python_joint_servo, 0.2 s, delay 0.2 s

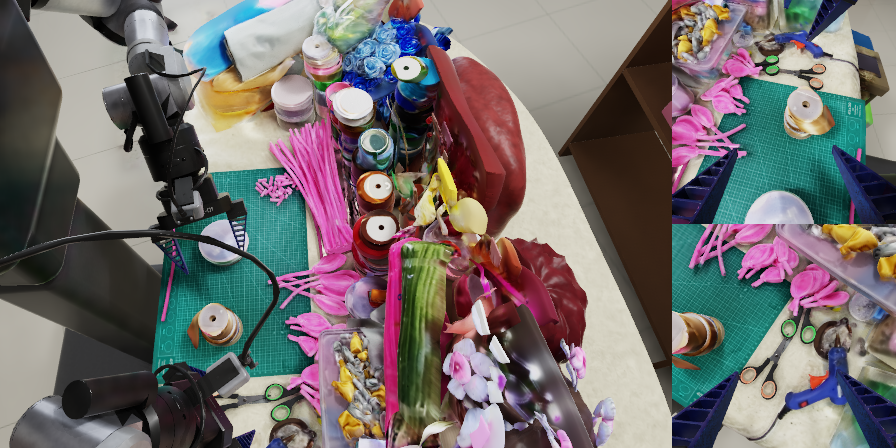R joints -58 -104 89 -136 -51 30 -56, 267 -295 123, 34 24 -91, 58 -82 0, 100. L joints -27 45 -54 -134 37 54 87, 234 -60 142, 19 -74 -65, -97 -26 0, 96. Camera 435 -368 886, 2 44 -90, 100 -7 -2
right.servo_j([-1.006, -1.815, 1.554, -2.378, -0.892, 0.519, -0.984])
right.gripper.move(0.100)
left.servo_j([-0.477, 0.780, -0.945, -2.346, 0.638, 0.935, 1.519])
left.gripper.move(0.096)

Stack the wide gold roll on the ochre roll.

left.servo_j([-0.459, 0.876, -0.910, -2.372, 0.708, 0.874, 1.554])
left.gripper.move(0.098)
